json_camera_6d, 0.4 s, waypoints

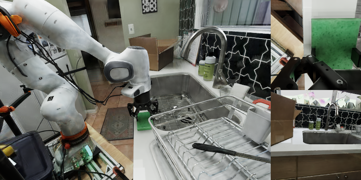R 44 146 649, 12 89 44, 99 -11 -3, 64. Camera 683, -11 -89 -44
{"arm": {"position": [0.044, 0.146, 0.649], "rotation": [-0.022, -0.437, 0.899, 0.993, -0.114, -0.031], "gripper": 0.064}}

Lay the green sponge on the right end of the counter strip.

{"arm": {"position": [0.038, 0.149, 0.649], "rotation": [0.000, -0.439, 0.899, 0.993, -0.107, -0.052], "gripper": 0.025}}
